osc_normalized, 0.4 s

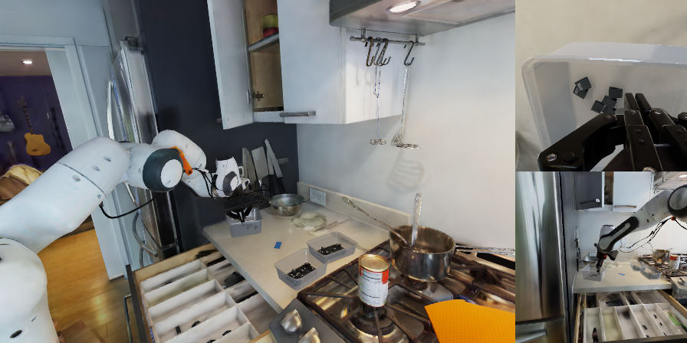R 799 195 59, 27 7 -96, -73 67 -15, 5. Camera 6 -579 580, 75 62 -25, 62 -78 -9

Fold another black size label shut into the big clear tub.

[0.001, 0.002, -0.044, 0.000, 0.000, 0.000, 1.00]
